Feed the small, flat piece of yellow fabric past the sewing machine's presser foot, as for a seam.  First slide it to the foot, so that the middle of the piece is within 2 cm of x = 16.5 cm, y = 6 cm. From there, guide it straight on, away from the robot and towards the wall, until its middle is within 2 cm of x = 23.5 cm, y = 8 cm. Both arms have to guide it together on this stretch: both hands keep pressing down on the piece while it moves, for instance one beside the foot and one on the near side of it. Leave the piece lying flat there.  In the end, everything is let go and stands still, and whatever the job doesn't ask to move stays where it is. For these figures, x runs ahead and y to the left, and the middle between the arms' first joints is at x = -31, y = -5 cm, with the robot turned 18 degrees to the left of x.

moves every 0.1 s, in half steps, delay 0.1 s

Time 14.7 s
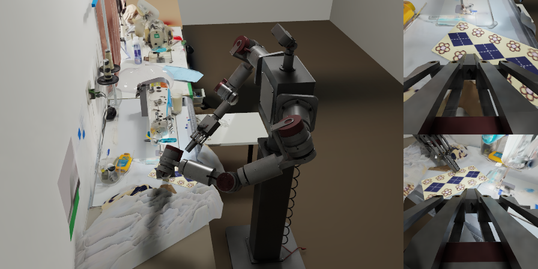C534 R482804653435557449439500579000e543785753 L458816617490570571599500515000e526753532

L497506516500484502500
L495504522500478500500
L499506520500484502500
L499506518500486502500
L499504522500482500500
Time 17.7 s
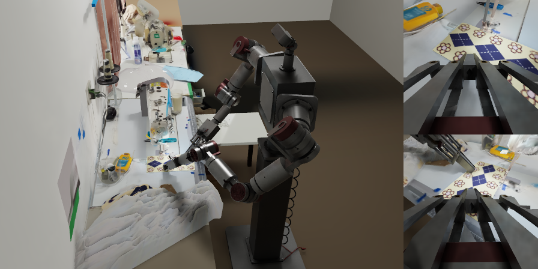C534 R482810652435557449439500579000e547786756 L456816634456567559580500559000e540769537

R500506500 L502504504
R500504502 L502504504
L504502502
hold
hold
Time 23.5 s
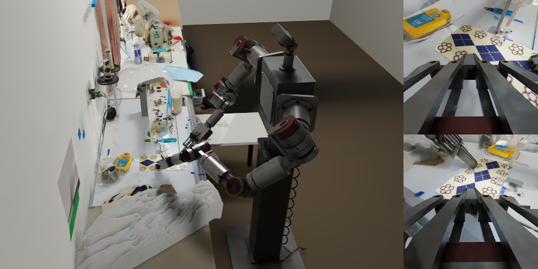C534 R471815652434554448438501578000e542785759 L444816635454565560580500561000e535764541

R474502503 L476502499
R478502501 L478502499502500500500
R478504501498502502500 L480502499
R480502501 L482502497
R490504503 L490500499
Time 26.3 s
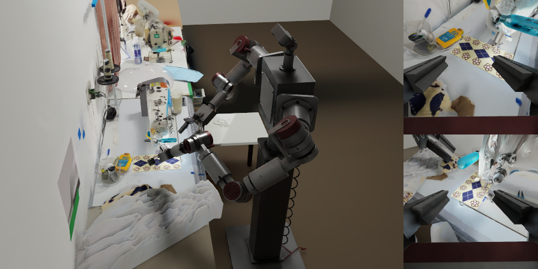C534 R477792664434554448438501579081e537782762 L448793621454566560579500561082e532759528

R502496502 L502496494
hold
hold
hold
hold
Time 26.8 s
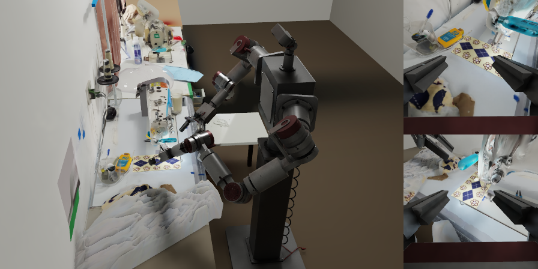C534 R478791665434554448438501579081e537782762 L448793620454566560579500561082e532759527

hold
hold
hold
hold
hold
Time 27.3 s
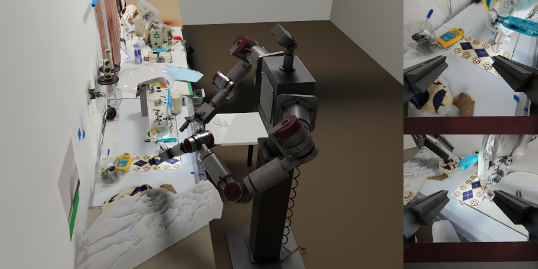C534 R478791665434554448438501579081e537782762 L448793620454566560579500561082e532759527

hold
hold
hold
hold
hold
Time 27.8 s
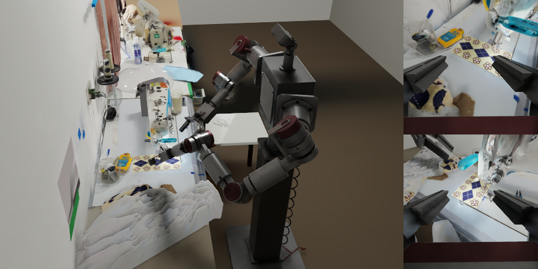C534 R478791665434554448438501579081e537782762 L448793620454566560579500561082e532759527

done
